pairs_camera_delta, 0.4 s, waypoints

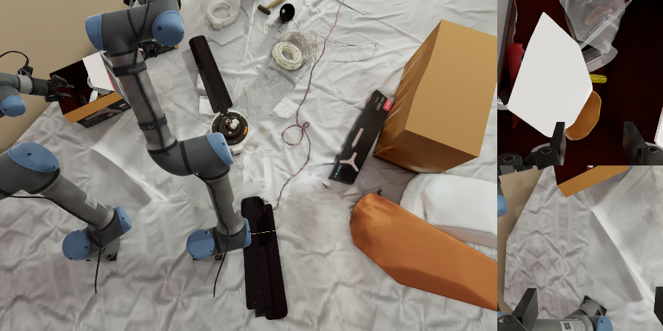R -392 -350 852, -62 38 68, 74 0 67, 87. L -860 -358 1266, 42 -11 90, 61 -70 -37, 46. Camera 1318, 0 -30 -95

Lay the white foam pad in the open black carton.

R: position x=+0 y=+0 z=+0 grip=+1 | L: position x=+3 y=-7 z=-82 rotation rx=+0.4 ry=-0.3 rz=+0.1 grip=+40
